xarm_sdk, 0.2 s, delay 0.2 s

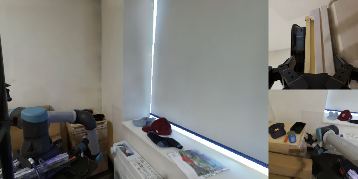R 669 225 -52, 89 35 30, 19 32 -93, 85. Camera -388 -806 554, 89 44 -12, 45 -89 2
arm.set_servo_cartesian([669.0, 225.3, -51.6, -72.1, 12.5, -64.5])
arm.set_gripper_position(849)

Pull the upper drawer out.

arm.set_servo_cartesian([657.1, 205.8, -49.4, -71.8, 12.4, -64.4])
arm.set_gripper_position(850)
